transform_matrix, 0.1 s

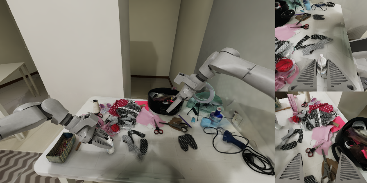R 456 -184 191, 22 42 -88, 88 -47 0, 119. L 267 178 68, 6 -68 -73, -100 -9 0, 34. Base. Camera -119 28 616, 87 0 -50, 1 -100 1
right matrix: 0.413 0.883 0.222 0.456 0.779 -0.469 0.416 -0.184 0.471 0.001 -0.882 0.191; gripper: 0.119
left matrix: 0.065 -0.996 0.058 0.267 -0.727 -0.087 -0.681 0.178 0.683 0.002 -0.730 0.068; gripper: 0.034
base: 0.000 0.000 0.000

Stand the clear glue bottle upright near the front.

left matrix: 0.066 -0.996 0.058 0.267 -0.727 -0.087 -0.681 0.178 0.683 0.003 -0.730 0.068; gripper: 0.025
